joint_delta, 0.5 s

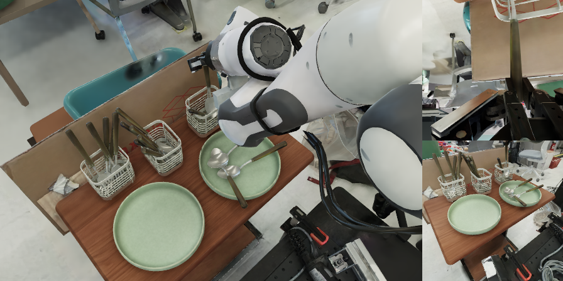R joints -3 29 -12 -117 -18 193 21, 746 -149 202, 70 -17 -70, 22 97 -1, 15. Camera 236 252 822, 42 -35 -84, -64 -77 0

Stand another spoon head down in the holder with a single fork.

R500506501499502505502515
